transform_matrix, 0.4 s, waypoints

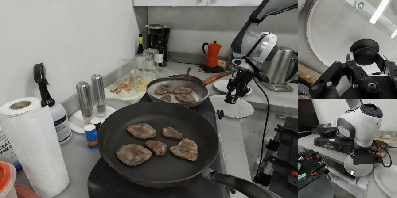R 436 -249 53, 21 27 -94, -79 61 0, 46. Camera 257 649 481, 56 -68 -48, -77 -64 1
matrix: -0.573 -0.793 0.206 0.436 -0.744 0.609 0.274 -0.249 -0.343 0.004 -0.939 0.053; gripper: 0.046

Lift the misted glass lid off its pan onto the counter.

matrix: -0.567 -0.798 0.205 0.440 -0.748 0.603 0.276 -0.251 -0.344 0.004 -0.939 0.050; gripper: 0.086
